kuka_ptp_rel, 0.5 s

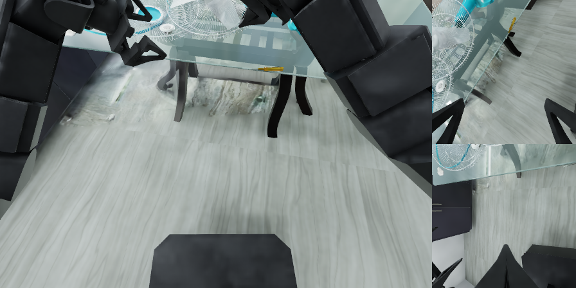R joints -58 11 42 -93 -52 -67 88, 654 -35 262, 40 46 -79, -10 -84 -54, 0. L joints 46 -31 -22 89 52 -49 -70, 635 160 243, 48 -58 -66, -88 -36 -32, 99. Torso joints 100. Base. Camera 218 23 488, 50 0 -86, 0 -100 -1

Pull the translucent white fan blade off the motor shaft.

SET_base({forward 24.8, left 2.7, turn_left -0.41})
